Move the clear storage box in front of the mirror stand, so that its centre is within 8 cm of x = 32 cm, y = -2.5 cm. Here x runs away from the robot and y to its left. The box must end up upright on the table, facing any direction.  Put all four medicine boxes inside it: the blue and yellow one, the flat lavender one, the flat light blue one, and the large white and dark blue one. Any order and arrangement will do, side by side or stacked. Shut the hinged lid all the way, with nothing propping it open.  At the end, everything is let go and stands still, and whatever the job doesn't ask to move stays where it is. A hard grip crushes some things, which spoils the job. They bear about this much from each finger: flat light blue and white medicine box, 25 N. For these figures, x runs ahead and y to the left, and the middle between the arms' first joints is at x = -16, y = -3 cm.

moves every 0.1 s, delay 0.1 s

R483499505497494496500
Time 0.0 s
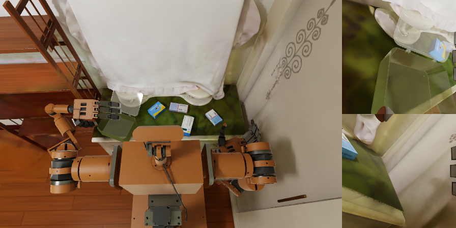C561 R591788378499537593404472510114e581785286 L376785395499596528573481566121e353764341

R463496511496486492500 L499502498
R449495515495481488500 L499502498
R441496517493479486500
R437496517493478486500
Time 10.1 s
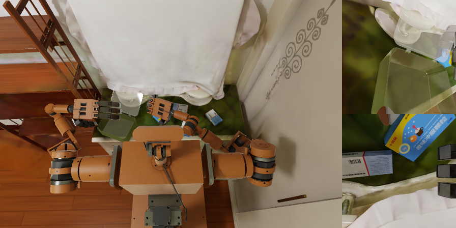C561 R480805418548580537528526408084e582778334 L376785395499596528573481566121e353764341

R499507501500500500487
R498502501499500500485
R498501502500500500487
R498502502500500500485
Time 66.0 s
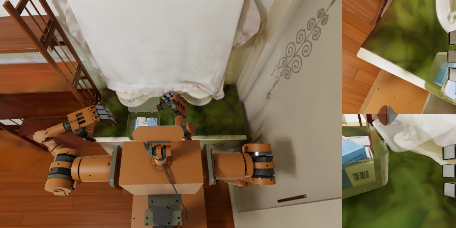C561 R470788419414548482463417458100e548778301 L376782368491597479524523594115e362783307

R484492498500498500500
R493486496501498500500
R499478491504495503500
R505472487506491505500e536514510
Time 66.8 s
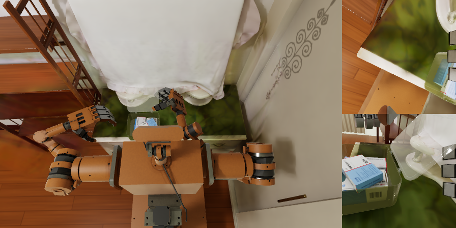C561 R470769408415542468482420442099e566783307 L376782368491597479524523594115e362783307

R506479469505490505500
R505483467504491504500
R503487465503494502500
R502490465502495501500
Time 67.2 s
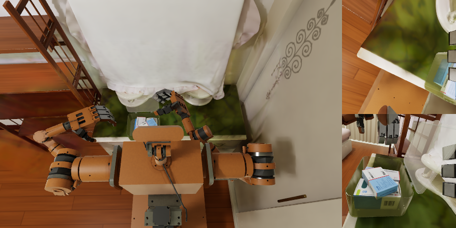C561 R472761395417540461494424435099e578785304 L376782368491597479524523594115e362783307

R501492464501495501500
R500494463502495500500
R500497463503494500500
R501501463503493501500e515500474
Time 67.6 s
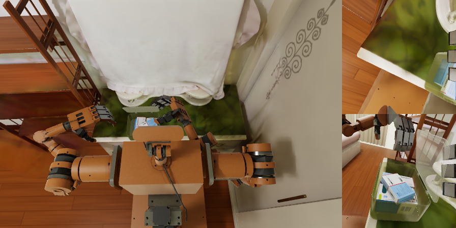C561 R472758379420540456500426433100e585786296 L376782368491597479524523594115e362783307

R501511467502493501500e516498468
R500519469502493501500
R500527475503493501500
R500532481503493501500
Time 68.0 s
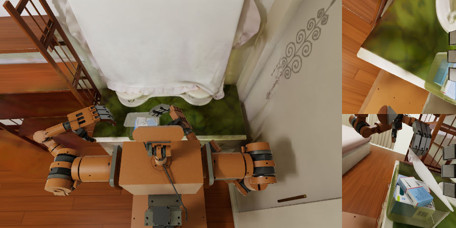C561 R472764366424540449510429430100e591785285 L376782368491597479524523594115e362783307

R500526489502495500500
R500521494501497500500
R500516497e495497485
R500514498501499500500
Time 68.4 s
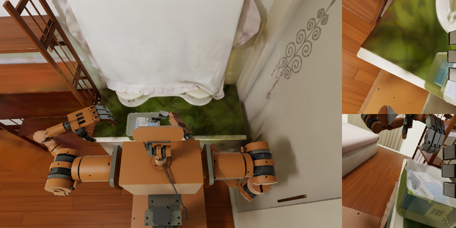C561 R472774362427541445514430430100e594784279 L376782368491597479524523594115e362783307

R500507499
R500502500
hold
hold
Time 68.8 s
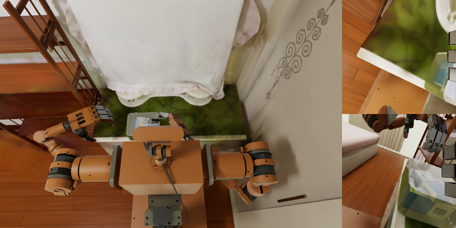C561 R472775362427540445516431429100e594783278 L376782368491597479524523594115e364783305

R501490501 L503510493500500498500
R501479502 L506520486501501496500
R512484517501504498500 L510531475502501494500
R524492532501508496500 L513539468503501493500e521506456
R530496539501510495500 L517540464502500493500e522503453
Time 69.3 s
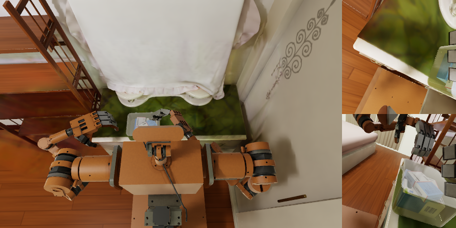C561 R477770369425544450508431428100e596784284 L380794359498599483527517595115e370785295

R533497543501512494500e500501509 L519538463502500493500
R535497544501512494500e498501509 L521529473502501494500
R535496543500512495500 L522520482501501496500
R533496539500511495500 L512510492
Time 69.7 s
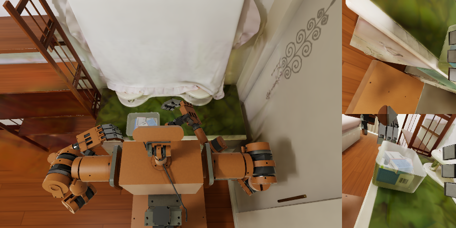C561 R492770388422552464489432427100e597784289 L389807348506599487529511595115e378785282

R531496536500510495500 L503502497e499499492
R525497528500507496500 Le495499493
R520496521500506497500
R511498510500503498500e495501500
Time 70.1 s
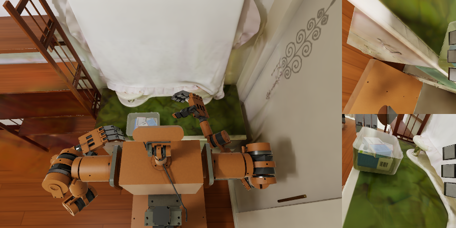C561 R503769401422557473475433430100e598785294 L389808348506599486528511595115e380785280

R503499502e495500496
hold
hold
hold
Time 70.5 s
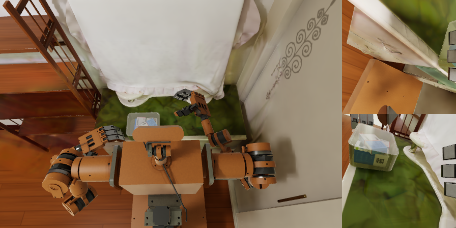C561 R504768402422558474474434430100e597785294 L389808347506599486528511595115e380785280

hold
L507500504
L513501507500500501500
L517501509
L520500510
L523500512
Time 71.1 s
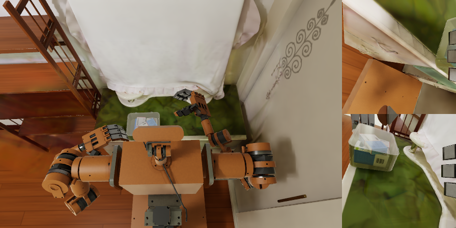C561 R504768402422558474474434430100e597785294 L396808351505599486529512595114e385785281

L526500513
L527500514
L527500514
L527500514
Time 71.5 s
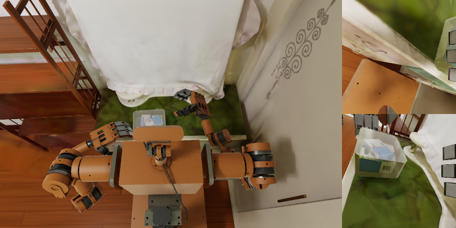C561 R504768402422558474474434430100e597785294 L407808357506599486529512595114e392785283

L527501514
L527500514
L527500513
L526500513
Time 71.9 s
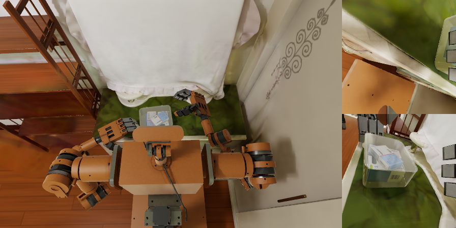C561 R504768402422558474474434430100e597785294 L419808363505599486529512595114e399784285

L526500513
L522500512e504498497
L517500509e498499494
L508500503
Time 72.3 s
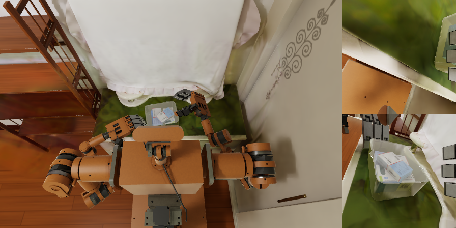C561 R504768402422558474474434430100e597785294 L428808368506599486529512595114e402783286

L500499500
L486496493
L474493487e479503489
L471492485e477503488
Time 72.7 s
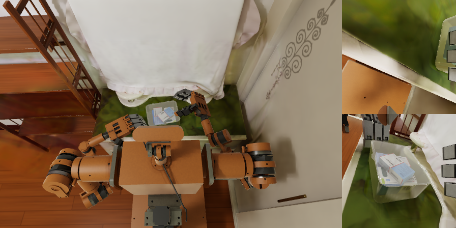C561 R504768402422558474474434430100e597785294 L423806366506599486529512595114e399784284

L472492485
L485496492
L497499498
hold
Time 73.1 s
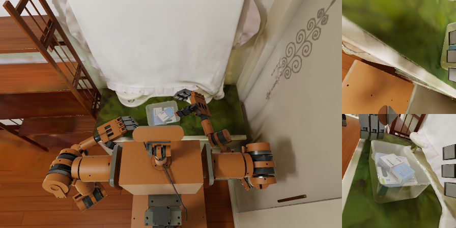C561 R504768402422558474474434430100e597785294 L416804362505599487528511595114e393785282

hold
hold
hold
hold
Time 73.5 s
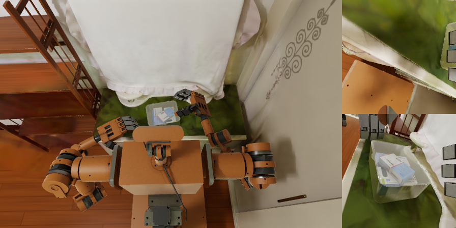C561 R504768402422558474474434430100e597785294 L416804362505599487528511595114e393785282

hold
hold
hold
hold
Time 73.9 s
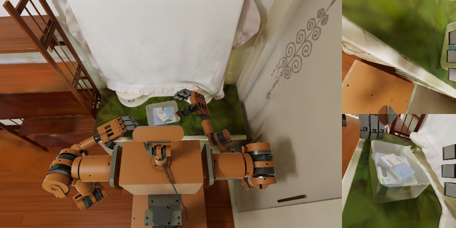C561 R504768402422558474474434430100e597785294 L416804362505599487528511595114e393785282

hold
hold
hold
hold
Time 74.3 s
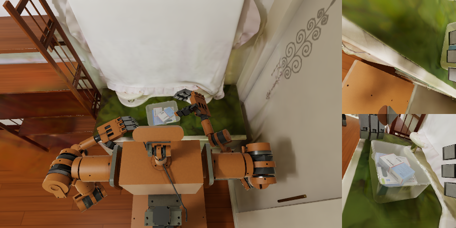C561 R504768402422558474474434430100e597785294 L416804362505599487528511595114e393785282

done
